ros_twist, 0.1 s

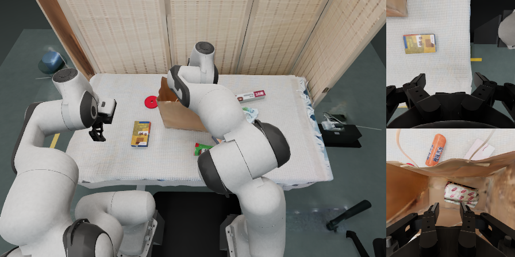R 575 43 265, 17 16 -97, -1 -99 -16, 38. L 306 378 319, 2 -1 -100, -100 -2 -2, 85. Camera -122 -13 1114, 50 3 -86, 8 -100 0

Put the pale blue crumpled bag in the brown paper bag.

right_twist: {linear: {x: 0.037, y: -0.127, z: 0.083}, angular: {x: -0.01, y: 0.25, z: -0.42}}
right_gripper: {position: 0.078}
left_twist: {linear: {x: 0.000, y: 0.000, z: 0.000}, angular: {x: 0.00, y: 0.00, z: 0.00}}
left_gripper: {position: 0.085}
